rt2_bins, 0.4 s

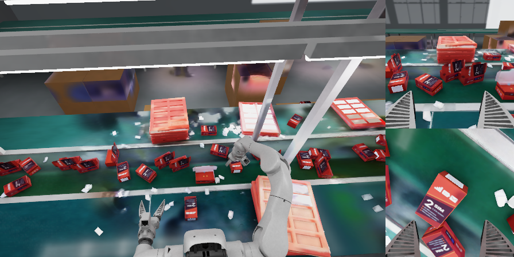R 672 -296 120, 35 -2 -94, -56 80 -22, 117. L 343 256 231, 93 -1 -36, -1 -100 0, 119. Camera -107 34 1324, 68 -3 -73, -6 -100 -2

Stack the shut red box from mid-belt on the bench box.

0 130 110 117 145 120 87 4 128 128 128 128 128 128 2
